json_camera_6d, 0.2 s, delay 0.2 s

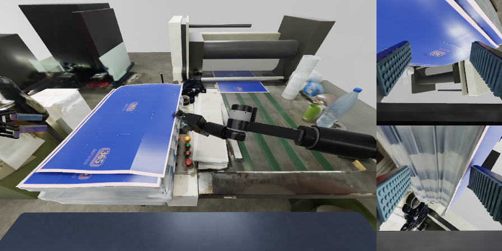R -49 -35 672, -56 -19 80, -58 -60 -55, 65. L -560 -10 489, 54 -2 84, -71 -55 44, 67. Base. Camera 647, -1 -71 -70
{"right": {"position": [-0.049, -0.035, 0.672], "rotation": [-0.589, 0.775, -0.228, -0.578, -0.601, -0.551], "gripper": 0.065}, "left": {"position": [-0.560, -0.010, 0.489], "rotation": [-0.457, 0.833, 0.313, -0.708, -0.553, 0.438], "gripper": 0.067}, "base": [0.000, 0.000, 0.000]}

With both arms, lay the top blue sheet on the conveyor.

{"right": {"position": [-0.057, -0.044, 0.658], "rotation": [-0.677, 0.648, -0.351, -0.327, -0.691, -0.645], "gripper": 0.030}, "left": {"position": [-0.567, -0.016, 0.510], "rotation": [-0.199, 0.938, 0.285, -0.769, -0.330, 0.548], "gripper": 0.060}, "base": [0.000, 0.000, 0.000]}
